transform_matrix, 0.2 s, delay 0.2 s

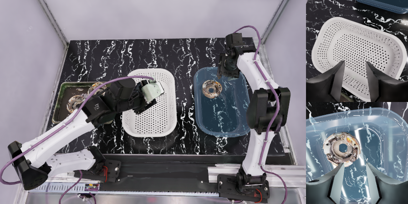R 462 -218 120, 41 -1 -91, -5 -100 -1, 41. L 236 101 251, 60 -59 -54, -79 -53 -31, 40. Camera -161 -2 973, 47 10 -88, 13 -99 -4
right matrix: 0.912 -0.046 0.406 0.462 -0.048 -0.999 -0.005 -0.218 0.406 -0.015 -0.914 0.120; gripper: 0.041
left matrix: 0.106 -0.792 0.601 0.236 -0.616 -0.527 -0.586 0.101 0.781 -0.308 -0.543 0.251; gripper: 0.040

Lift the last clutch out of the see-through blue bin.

right matrix: 0.913 -0.045 0.406 0.462 -0.047 -0.999 -0.006 -0.218 0.406 -0.014 -0.914 0.120
left matrix: -0.019 -0.809 0.587 0.239 -0.616 -0.453 -0.644 0.087 0.788 -0.374 -0.490 0.263; gripper: 0.041
